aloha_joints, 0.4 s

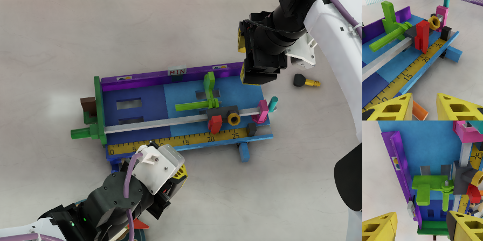R joints 15 122 124 -81 -14 104, 421 -150 174, 10 29 -95, -99 -3 -11, 46. L joints -56 92 29 40 -11 -4, 257 -22 93, 65 -64 -40, -70 -71 0, 22. Camera 3 2 859, 40 -5 -91, -3 -100 4
[-0.978, 1.609, 0.509, 0.694, -0.187, -0.077, 0.23, 0.269, 2.129, 2.159, -1.422, -0.252, 1.817, 0.49]

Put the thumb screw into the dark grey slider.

[-0.978, 1.609, 0.509, 0.694, -0.187, -0.077, 0.23, 0.191, 2.270, 2.373, -1.492, -0.161, 1.818, 0.50]
